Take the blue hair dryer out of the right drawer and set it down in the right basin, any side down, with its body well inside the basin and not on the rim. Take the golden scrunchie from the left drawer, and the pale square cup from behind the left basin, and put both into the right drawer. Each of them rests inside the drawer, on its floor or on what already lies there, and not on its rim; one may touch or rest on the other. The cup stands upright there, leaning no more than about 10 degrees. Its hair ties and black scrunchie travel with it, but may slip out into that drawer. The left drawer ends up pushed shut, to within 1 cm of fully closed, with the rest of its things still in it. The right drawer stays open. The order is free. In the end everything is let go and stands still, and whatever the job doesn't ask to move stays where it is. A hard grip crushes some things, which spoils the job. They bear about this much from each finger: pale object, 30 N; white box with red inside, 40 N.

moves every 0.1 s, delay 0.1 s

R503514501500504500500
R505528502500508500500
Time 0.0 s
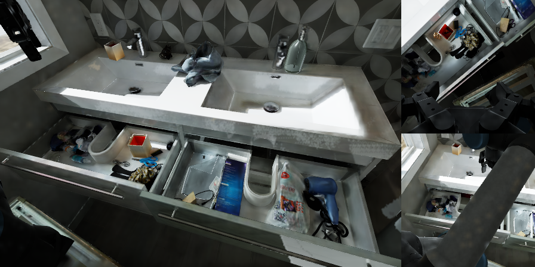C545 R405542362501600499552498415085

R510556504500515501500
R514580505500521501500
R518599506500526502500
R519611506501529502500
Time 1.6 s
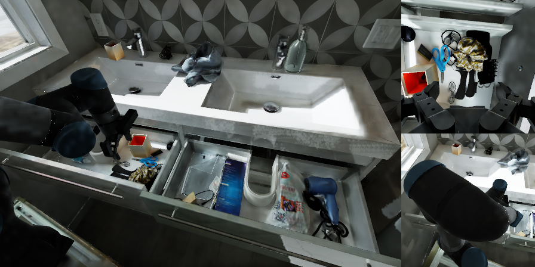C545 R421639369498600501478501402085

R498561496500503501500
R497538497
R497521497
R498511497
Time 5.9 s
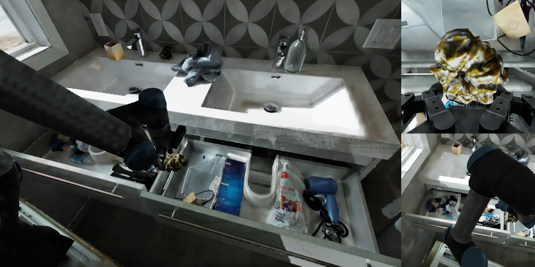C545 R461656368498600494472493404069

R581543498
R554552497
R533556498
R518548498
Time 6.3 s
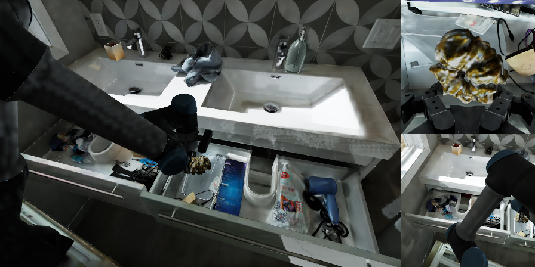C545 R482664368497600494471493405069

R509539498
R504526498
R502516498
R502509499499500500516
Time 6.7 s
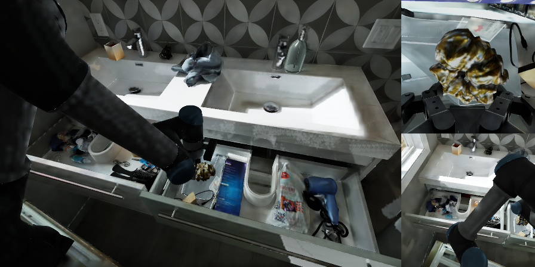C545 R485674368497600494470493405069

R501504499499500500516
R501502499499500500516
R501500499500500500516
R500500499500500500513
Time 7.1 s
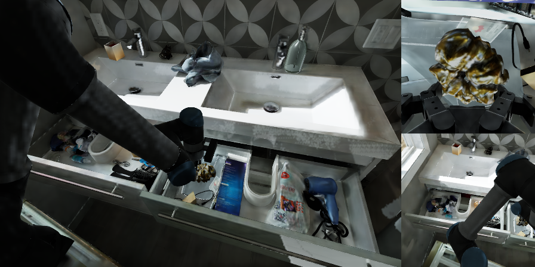C545 R485675368497600493470493405078

hold
hold
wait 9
R501485501
R500471501
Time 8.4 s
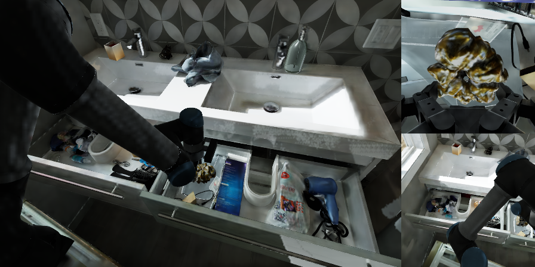C545 R485675367497600493470493405084

R504446500
R507425498
R529422492503499498500
R551426486505498497500
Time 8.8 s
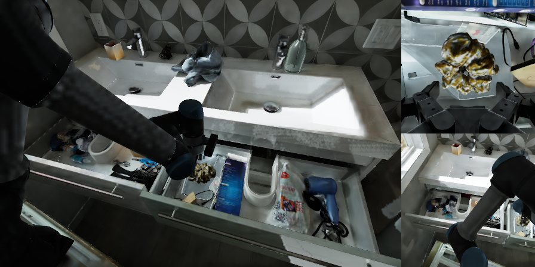C545 R486665367498600494470493405085

R575445480507498495500
R592463475508497494500
R603477472509497493500
R609486470509497493500
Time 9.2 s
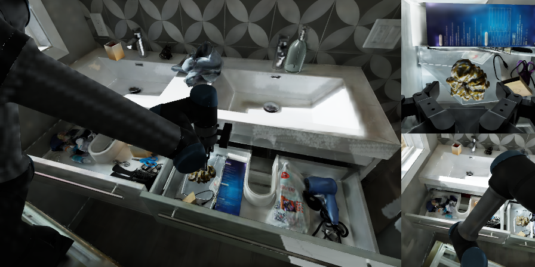C545 R501650363501600499472499404085

R612492468510497493500
R613496468510497493500
R613497468510497493500
R613498468510496493500
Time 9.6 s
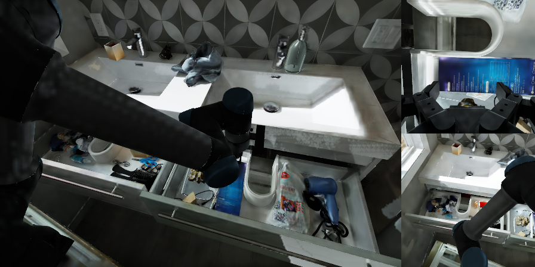C545 R528647356507599507475509404085

R613499468510496493500
R613499468510496493500
R614502470509497494500
R614504473509497494500
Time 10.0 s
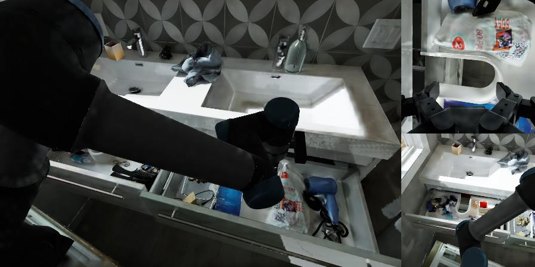C545 R555645349513598516479518404085

R612510479507498495500
R611514485506498496500
R595517492504498498500
R579519497503499499500
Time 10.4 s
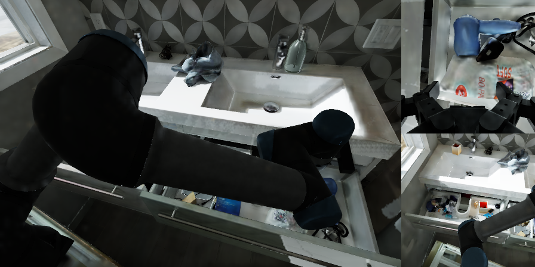C545 R583646344518596522482526405085

R553516500
R531513501
R516510501
R507508500
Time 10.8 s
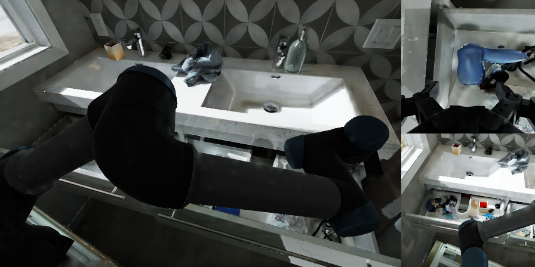C545 R598648343519595524483528405085

R502507500
R500507500
R500506500
R499505500
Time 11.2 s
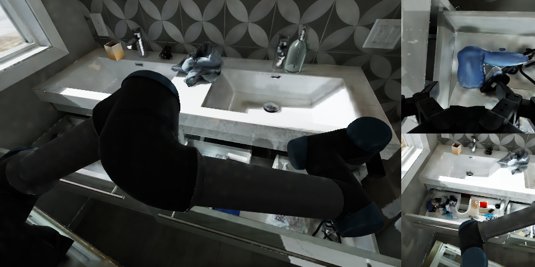C545 R599649343519595525483528406085

R499503500
hold
hold
hold
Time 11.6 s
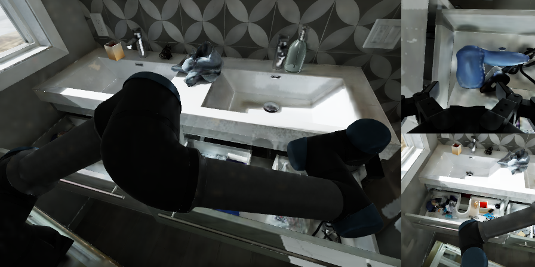C545 R599651343518595525482528406085

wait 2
R500498500
R501498500
R501497500
R501497500
R504509502498500500500
R507522504
R510540507497500501500
R511556511496500501500
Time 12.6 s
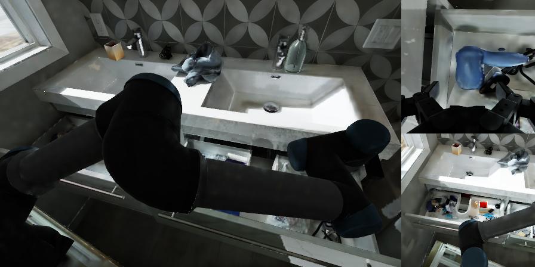C545 R600652343518595524482527405085

R510561512497500501500
R509561513
R507551512
R505542510
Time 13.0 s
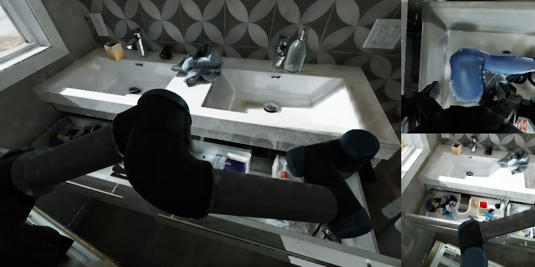C545 R603665345518596521482525405085

R503529508
R501520506
R500513504500500501460
R499509504500500501460
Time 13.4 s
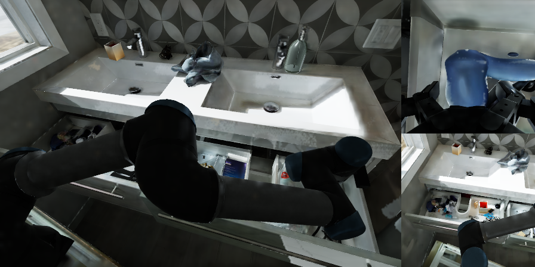C545 R604672347518596521482524405085

R498507503500500501460
R498506503
R498505503500500500460
R497502502500500500460
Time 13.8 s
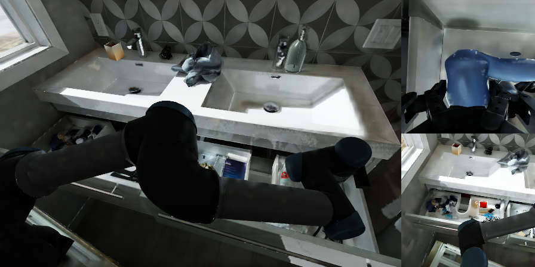C545 R604672347518596521482524405064

R497502502500500500460
R496503502500500501460
R496503502
R496503502
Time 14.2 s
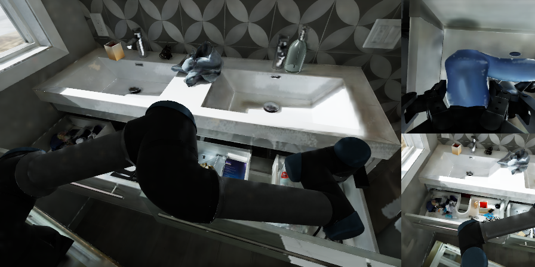C545 R604672347518596521482524405064

R496503502
R496503502
R496503502
R497503502
R497503502
R495490499
R493477495
R490451489
R488426484
R486404482500497499490
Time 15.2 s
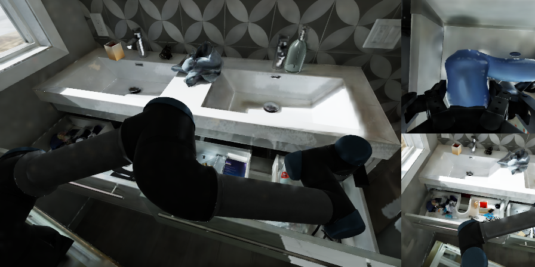C545 R602669347517596521482524405064

R483390482500495499490
R479382487500491499490
R476378492500488499490
R472377500500484499490
